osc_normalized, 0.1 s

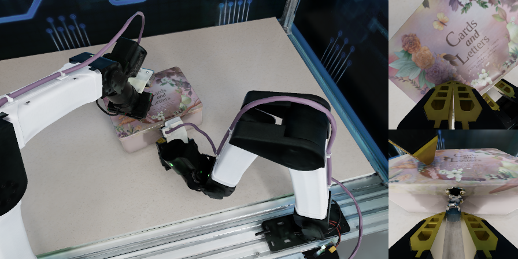R 306 -29 31, 88 24 -40, 26 -97 -2, 24. L 365 31 98, 28 -18 -94, -50 -86 2, 0. Camera -103 -8 702, 53 -13 -84, -23 -97 0

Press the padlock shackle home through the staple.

[-0.001, 0.000, -0.002, -0.008, 0.006, 0.000, 0.10, 0.000, 0.000, 0.000, 0.000, 0.000, -0.005, 1.00]
